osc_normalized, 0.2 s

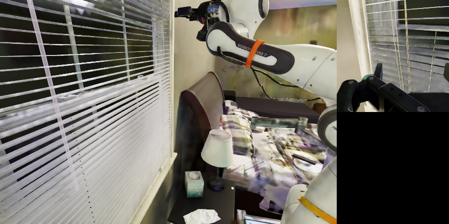R 458 -362 1075, 78 -62 6, 62 78 4, 88. Camera 354 452 920, 19 -92 -34, -98 -20 0

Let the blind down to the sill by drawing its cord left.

done
